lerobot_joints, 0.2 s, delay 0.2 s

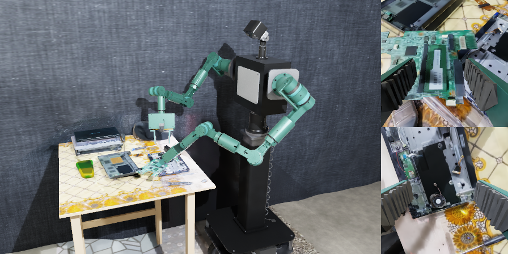R joints -48 91 86 -74 18 104 -47, 510 -109 103, 9 30 -95, 95 -30 -1, 73. L joints 46 83 -54 -76 -27 63 -3, 572 119 87, 50 -51 -70, -74 -67 -3, 58. Camera 991 1676 867, -32 -88 -34, -94 34 0
{"right_j1.pos": -48.4, "right_j2.pos": 91.0, "right_j3.pos": 85.9, "right_j4.pos": -74.3, "right_j5.pos": 17.7, "right_j6.pos": 104.1, "right_j7.pos": -47.2, "right_grip.pos": 91, "left_j1.pos": 46.3, "left_j2.pos": 83.4, "left_j3.pos": -53.7, "left_j4.pos": -76.4, "left_j5.pos": -26.9, "left_j6.pos": 62.7, "left_j7.pos": -2.6, "left_grip.pos": 72}

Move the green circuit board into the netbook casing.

{"right_j1.pos": -48.4, "right_j2.pos": 91.0, "right_j3.pos": 85.9, "right_j4.pos": -74.3, "right_j5.pos": 17.7, "right_j6.pos": 104.1, "right_j7.pos": -47.2, "right_grip.pos": 92, "left_j1.pos": 44.6, "left_j2.pos": 80.1, "left_j3.pos": -51.8, "left_j4.pos": -75.8, "left_j5.pos": -45.2, "left_j6.pos": 62.0, "left_j7.pos": 16.3, "left_grip.pos": 50}
